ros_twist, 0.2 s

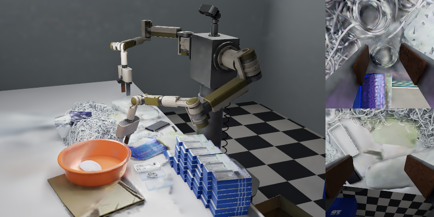R 440 -368 214, 0 1 -100, 14 -99 -1, 78. L 558 2 23, 19 -29 -94, -85 -53 0, 46. Camera 948 1738 883, -32 -88 -34, -94 34 0

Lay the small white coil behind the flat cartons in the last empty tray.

right_twist: {linear: {x: 0.000, y: 0.000, z: 0.000}, angular: {x: 0.00, y: 0.00, z: 0.00}}
right_gripper: {position: 0.078}
left_twist: {linear: {x: 0.013, y: -0.033, z: 0.096}, angular: {x: 0.39, y: 0.23, z: 0.02}}
left_gripper: {position: 0.042}
